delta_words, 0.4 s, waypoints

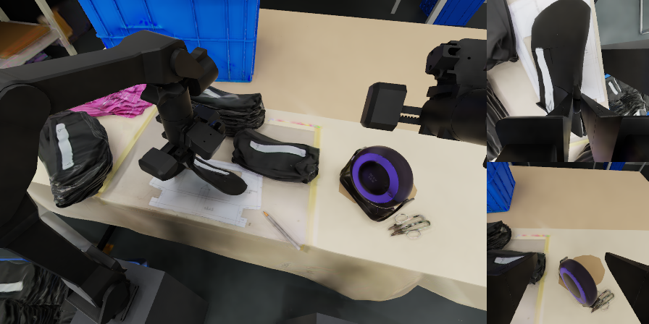R 274 267 287, 18 64 74, 97 -1 -23, 86. L -125 423 306, -3 100 -4, -49 -5 -87, 7. Camera 543, -1 81 58, 100 1 0

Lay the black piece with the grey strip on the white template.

R right 0 open 1 L left 1 down 4 near 7 ccw 1 close 7
